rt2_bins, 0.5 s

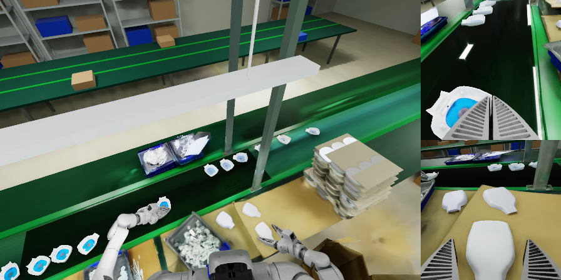R 289 -288 51, 67 48 -57, 52 -85 -11, 119. L 499 317 23, 47 -58 -66, -83 -54 -12, 3. Camera -113 58 1300, 69 -5 -72, -9 -100 -2

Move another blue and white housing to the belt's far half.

0 116 119 183 128 128 128 0 129 130 163 128 128 129 255
